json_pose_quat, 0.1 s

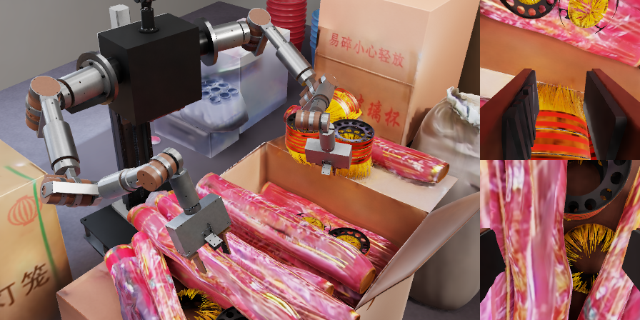R 691 -353 1001, 33 13 -93, 2 -99 -13, 72. L 527 299 871, -18 40 -90, -89 -46 -3, 26. Camera 1494 -998 1998, -61 56 -56, 67 74 0
{"right": {"position": [0.691, -0.353, 1.001], "rotation": [0.068, -0.984, 0.001, -0.167], "gripper": 0.072}, "left": {"position": [0.527, 0.299, 0.871], "rotation": [0.128, -0.835, 0.503, 0.184], "gripper": 0.026}}

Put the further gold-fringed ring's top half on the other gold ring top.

{"left": {"position": [0.543, 0.305, 0.810], "rotation": [0.154, -0.793, 0.556, 0.197]}}
